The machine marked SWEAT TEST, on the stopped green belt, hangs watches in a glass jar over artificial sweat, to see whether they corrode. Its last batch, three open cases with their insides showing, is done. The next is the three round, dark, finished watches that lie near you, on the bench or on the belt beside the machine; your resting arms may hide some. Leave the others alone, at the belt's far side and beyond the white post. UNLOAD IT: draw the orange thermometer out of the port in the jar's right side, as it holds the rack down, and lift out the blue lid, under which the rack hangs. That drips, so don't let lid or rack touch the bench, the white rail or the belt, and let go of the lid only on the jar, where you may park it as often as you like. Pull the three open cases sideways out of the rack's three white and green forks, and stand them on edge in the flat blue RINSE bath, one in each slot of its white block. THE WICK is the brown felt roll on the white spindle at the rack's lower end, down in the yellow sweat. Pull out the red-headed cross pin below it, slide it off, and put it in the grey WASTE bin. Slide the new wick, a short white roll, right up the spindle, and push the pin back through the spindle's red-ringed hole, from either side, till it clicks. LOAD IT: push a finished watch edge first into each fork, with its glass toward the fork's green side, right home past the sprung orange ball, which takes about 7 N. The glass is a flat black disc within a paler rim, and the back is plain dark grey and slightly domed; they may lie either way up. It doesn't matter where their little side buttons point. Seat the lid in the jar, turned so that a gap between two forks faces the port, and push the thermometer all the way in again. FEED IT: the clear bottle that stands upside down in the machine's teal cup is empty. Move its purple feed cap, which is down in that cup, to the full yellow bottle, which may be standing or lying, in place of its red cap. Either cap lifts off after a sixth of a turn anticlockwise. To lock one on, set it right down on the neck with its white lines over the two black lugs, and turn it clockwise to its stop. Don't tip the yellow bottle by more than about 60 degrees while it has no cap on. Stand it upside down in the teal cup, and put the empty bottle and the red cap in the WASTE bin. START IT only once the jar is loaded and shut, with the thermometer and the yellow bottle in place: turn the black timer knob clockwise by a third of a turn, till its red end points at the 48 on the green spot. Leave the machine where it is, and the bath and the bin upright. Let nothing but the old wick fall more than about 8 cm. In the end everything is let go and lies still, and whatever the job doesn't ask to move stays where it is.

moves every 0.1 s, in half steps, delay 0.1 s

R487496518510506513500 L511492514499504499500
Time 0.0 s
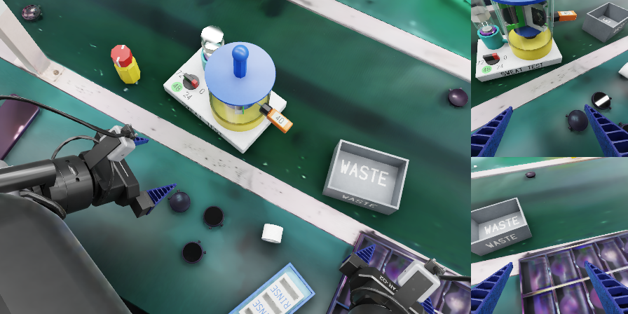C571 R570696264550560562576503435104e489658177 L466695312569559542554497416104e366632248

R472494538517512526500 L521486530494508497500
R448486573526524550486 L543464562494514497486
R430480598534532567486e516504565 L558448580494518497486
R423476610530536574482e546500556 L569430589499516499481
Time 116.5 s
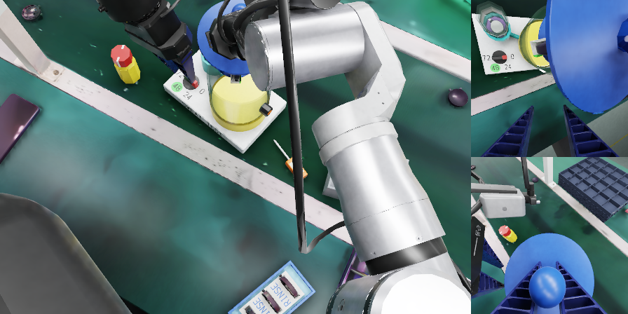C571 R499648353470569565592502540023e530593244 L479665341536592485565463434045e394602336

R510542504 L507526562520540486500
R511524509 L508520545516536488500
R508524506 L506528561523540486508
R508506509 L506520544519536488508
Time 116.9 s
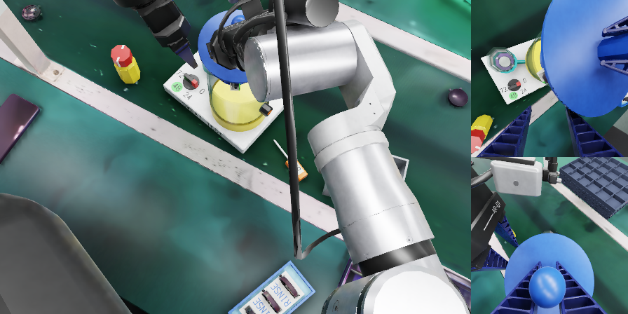C571 R499654353469569565591503540023e530596244 L481670352541590486538469413052e395606336

R508512506 L506526558521540488505
R510508507 L508518545517534489500
R508504506 L507526560524540488507
R507500507 L511532575536560482507
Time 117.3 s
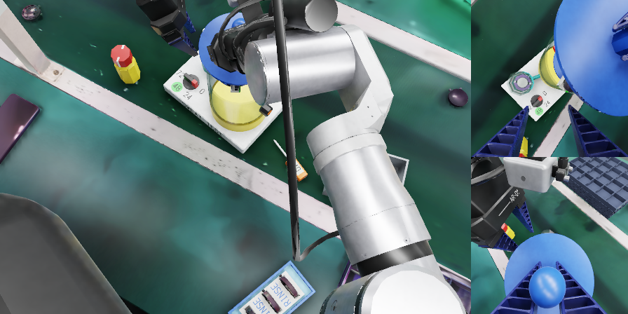C571 R499656353469569565592502540023e530597244 L482674363546588488508482402059e399610336

R507498507 L506530564527544488506
R507498507 L502520542516524493500
R507498507 L502508520507512496500
R504500504 L501504507
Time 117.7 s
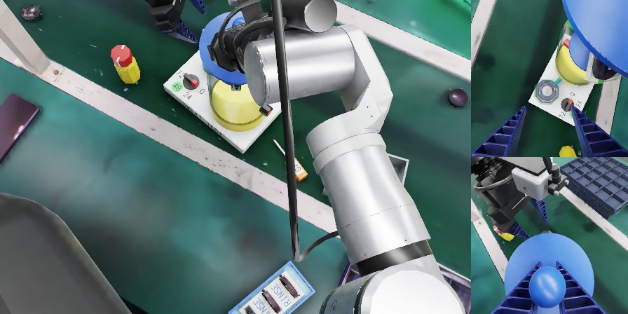C571 R499656353470569566592502540023e530597244 L483679373549586489478500402065e403613336

R504500501
hold
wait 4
R500502500496502499490
R501504499493502496490
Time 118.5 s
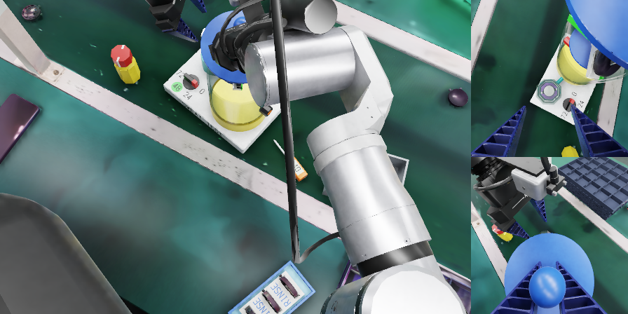C571 R500656353471569566592501539023e529597244 L484679374549586489478500402065e404613336

R501504499487500493490
R503508494483500491490
R503508497490500496490
R503512500
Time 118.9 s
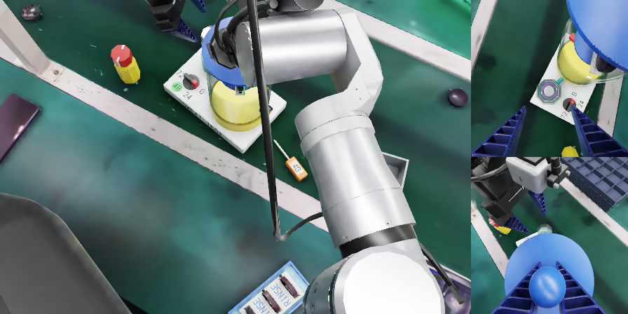C571 R500657353474575560592500540023e525595247 L484679374549586489478500402065e404613336

R501510499
R497504500
hold
hold
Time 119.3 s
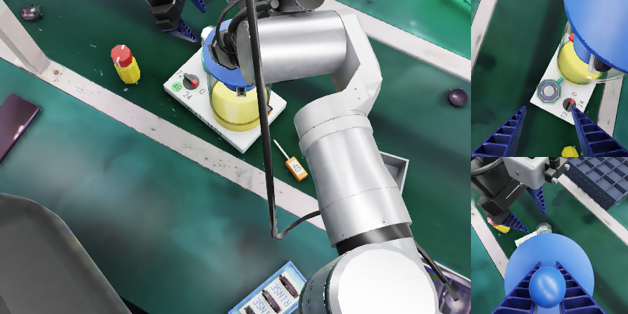C571 R500659353474576560592500540023e525596248 L484679374549586489478500402065e404613336

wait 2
L510520499500500500496
L521540496
L524552493499500501492
L526550495500500500494
L520538498500500500494
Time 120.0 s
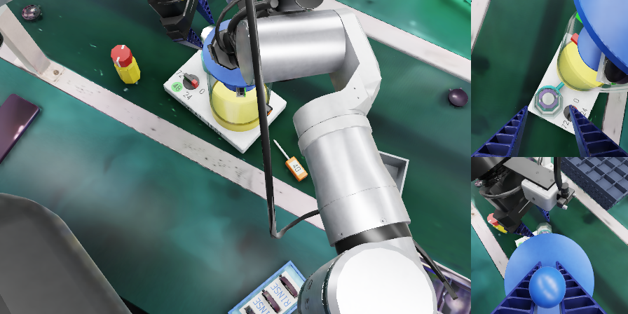C571 R500659353474576560592500539023e524596248 L488687373550586488478500403059e408617336

L510526499
L504510504501498501474
L500504503501498501475
L501498501501500499485
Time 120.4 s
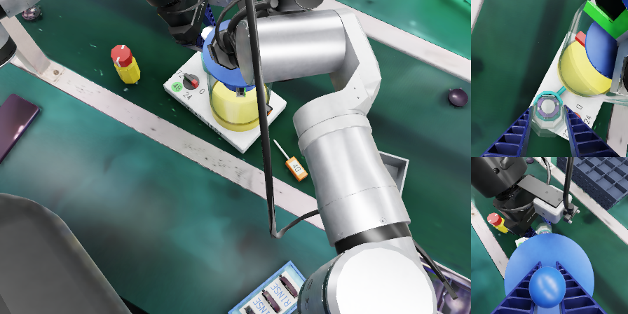C571 R500659353474576560592500539023e524596248 L490691372549586488478499402044e411619335

L500498500501500499489
L499500501500500500489
L499500501500500500489
L500500503
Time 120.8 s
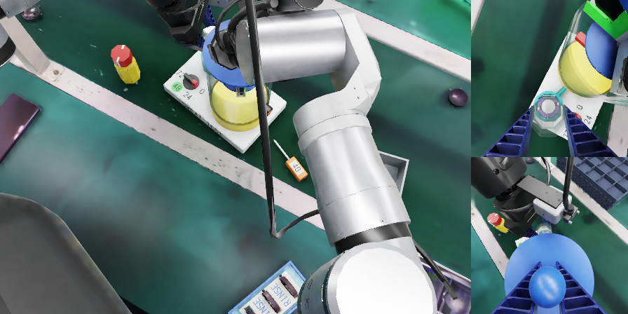C571 R500659353474576560592500539023e524596248 L490691372549586489478500402043e411619335

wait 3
R500510500
R500520500
R501540499
R504554499
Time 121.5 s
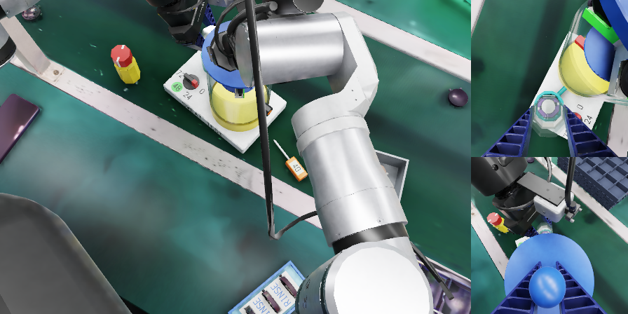C571 R500661353474576560592500540023e524597248 L490691372549586489478500402043e411619335

R503560497
R501558499
R503548500
R504538499
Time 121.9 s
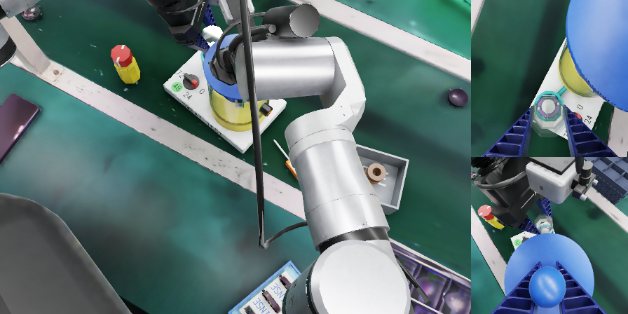C571 R500672353474576560592500540023e522603248 L490691372550586489478500402043e411619335

R504524499
R501516499
R503508500
R503506500
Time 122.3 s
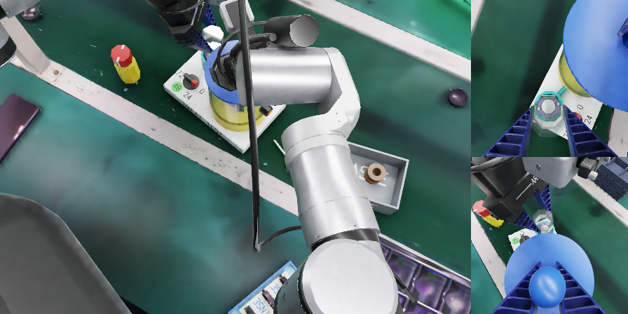C571 R500675353474576560592500540023e520605249 L490691372550586489478500402043e411619335

R503506500
R503506500
R503506500
R503506497
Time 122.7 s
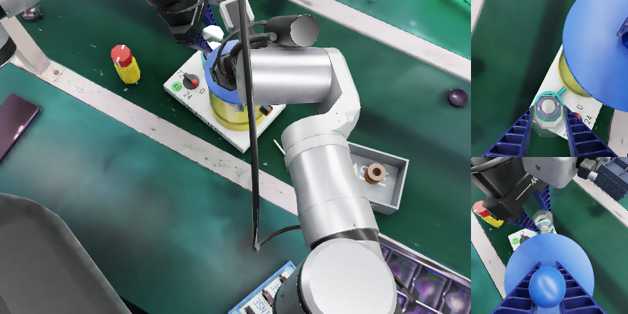C571 R500675353474576560592501540023e520605249 L490691372550586489478500402043e411619335

R503506497
R503506497
R503506497
R503506497
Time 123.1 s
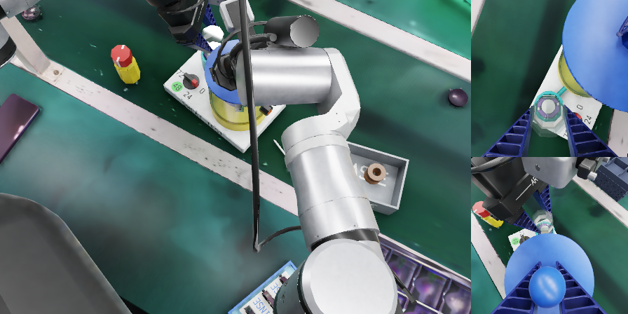C571 R500675353474576560592501540023e520605249 L490691372550586489478500402043e411619335

R503506497
R503506497
R503506497
R503506497499500499524
R503506497499500499524
R501506499499500499520
hold
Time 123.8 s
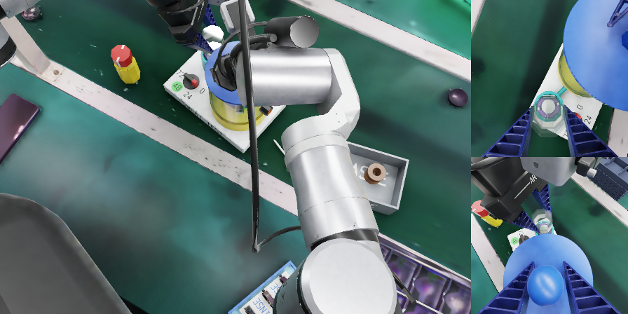C571 R500676353474576560592500539044e520605248 L490691372550586489478500402043e411619335

hold
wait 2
R506482486 L500484500
R510462473 L500470500
R522438454500504503500 L501446501
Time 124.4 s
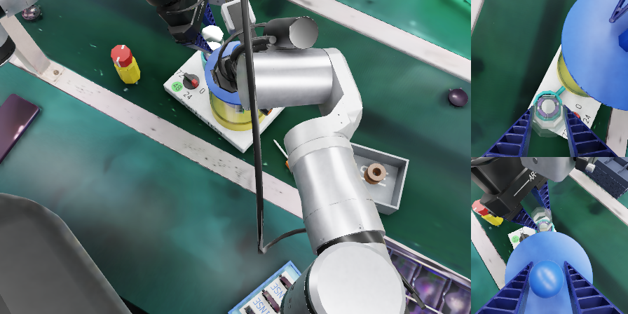C571 R501674351475576559592501539046e523604247 L490690372549586488478499402043e411618335

R522426440497508506500 L503430500
R528464443486532520500 L504448501
R522510454477554534500 L504474501
R528542459472568541500 L500492500
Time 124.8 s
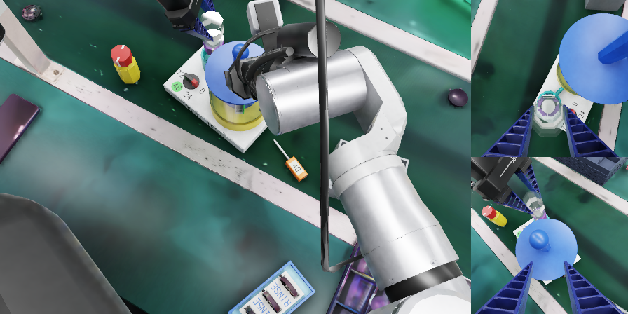C571 R507665340477578558597513520046e536597239 L490680372549586489478500402043e409614337

R533552462471576542500 L501494501
R533556462472580541500 L501496501
R537554461474580539500e510536479
R533554460474580539500e510542479
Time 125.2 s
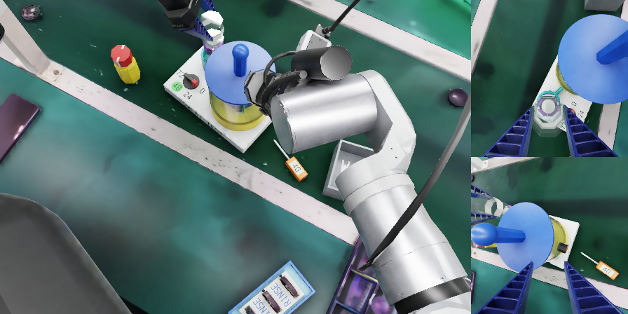C571 R514675333485584553583540461046e539600236 L490680372549586488478500403043e409614337

R529554461475584541500
R532552464477584536500
R536554460477584534500
R533554460478586532500
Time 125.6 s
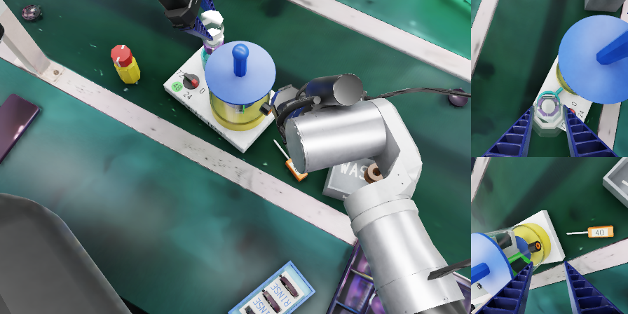C571 R520686325491589545529546416046e540607231 L490679372549586489478500402043e409614337

R535556458480586531500
R530556460481586529500e500542477
R530554460481588529500e498546477
R523548464484584527500
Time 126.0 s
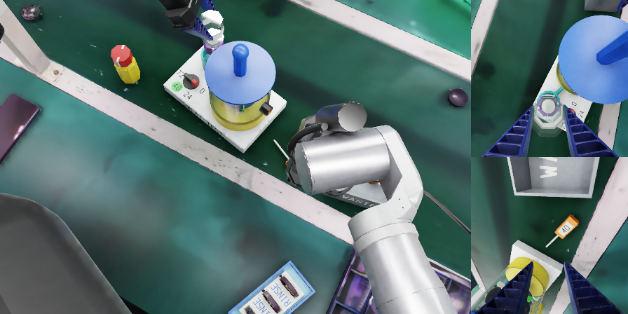C571 R528698316496594535462531413046e541613228 L490679372549586489478500402043e409614337

R525546468485578522500
R516532476491554517500
R510520485496532510500
R506508494499514504500
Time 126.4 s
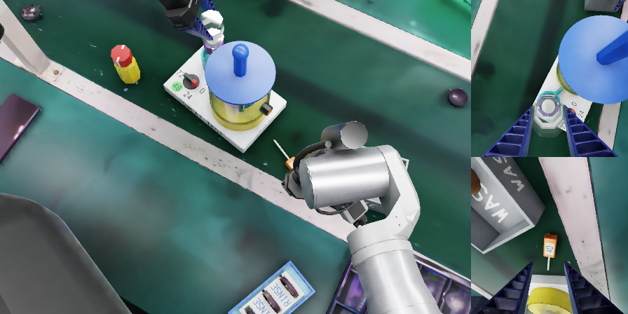C571 R532706310498596528422516440046e541618225 L490679372549586489478500402043e409614337

hold
hold
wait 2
R498518507
R496536513
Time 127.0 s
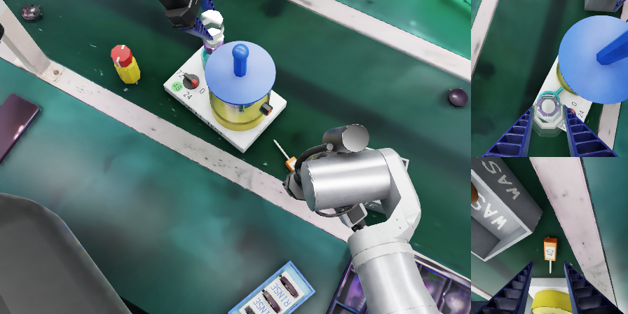C571 R532707310498596528420515442046e540619225 L490679372549586489478500402043e409614337

R496546513499502501492
R500546511500502500492
R501534507500502500493
R501524504
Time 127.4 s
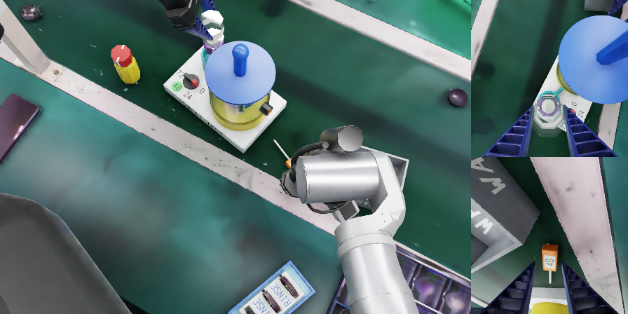C571 R531715313498596528419515443038e535623229 L490679372549586489478500402043e409614337

R501510504500502500462
R500504500500502500463
R501500499500500500478
R501500499500500500479
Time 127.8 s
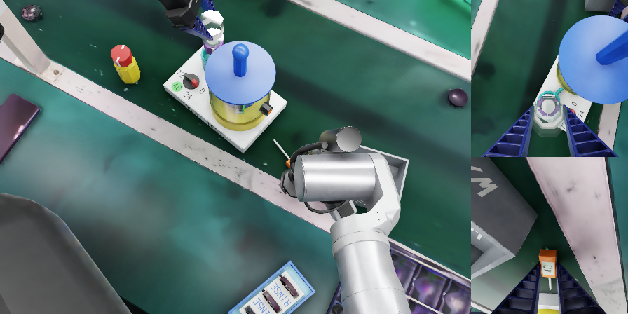C571 R531717313498596528419515443022e533624230 L490679372549586489478500402043e409614337

R501500499500500500479
R501500499500500500479
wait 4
R504462504503496497490
R508422506506490494490
R529394522517470481490
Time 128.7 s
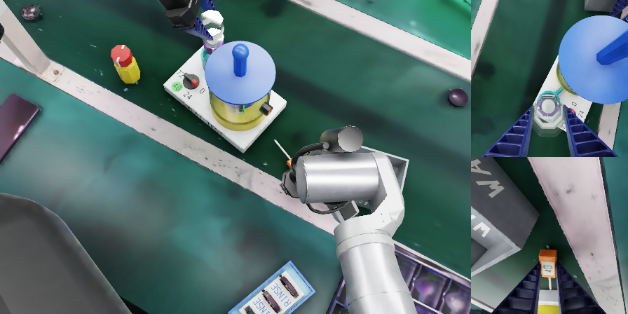C571 R532713313498596529420516442022e536622228 L490679372549586489478500402043e409614337

R539388532527454468490
R515426533520470478490
R480470531507488493490e494500508
R477494519e487510513
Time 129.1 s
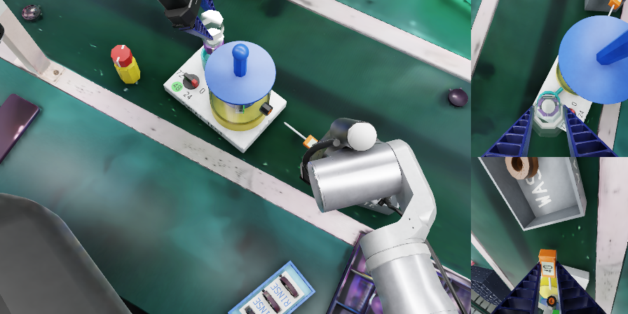C571 R537696318505591541438535430022e544615223 L490679372549586489478500402043e409614337

R496498507
R506500500
R504500501
hold
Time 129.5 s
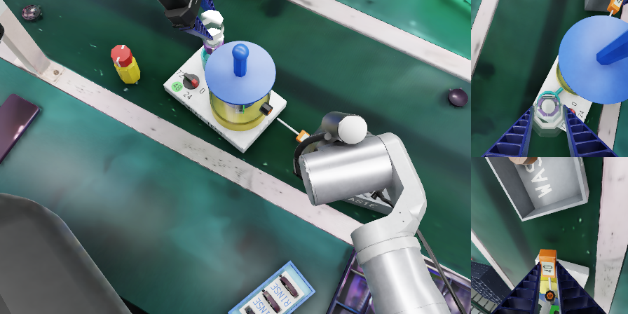C571 R535696320504591541438535430022e542616225 L490679372549586489478500402043e409614337

hold
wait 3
R491496503500504500490
R484492504501508501490
R476492509
